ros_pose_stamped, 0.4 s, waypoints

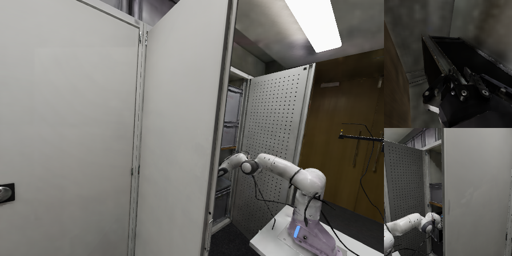R 920 217 290, 81 22 -54, -52 -15 -84, 37. Camera -140 973 867, 80 -59 -9, -58 -81 9
pose: {position: {x: 0.9200, y: 0.2172, z: 0.2905}, orientation: {x: -0.699, y: 0.530, z: -0.292, w: 0.381}}
gripper: {position: 0.0373}

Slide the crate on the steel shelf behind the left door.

pose: {position: {x: 0.9266, y: 0.2242, z: 0.2906}, orientation: {x: -0.689, y: 0.538, z: -0.298, w: 0.383}}
